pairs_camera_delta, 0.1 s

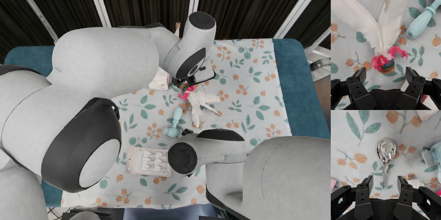R 133 117 784, 30 4 95, -71 -66 25, 44. L 91 -109 856, -1 36 93, -93 33 -14, 72. Camera 844, 0 -36 -93

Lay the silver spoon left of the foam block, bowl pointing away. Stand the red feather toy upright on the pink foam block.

R: position x=+11 y=-1 z=+36 rotation rx=-0.4 ry=+0.4 rz=+2.5 grip=-1 | L: position x=-1 y=+13 z=+38 rotation rx=+0.5 ry=+0.2 rz=+0.6 grip=+1
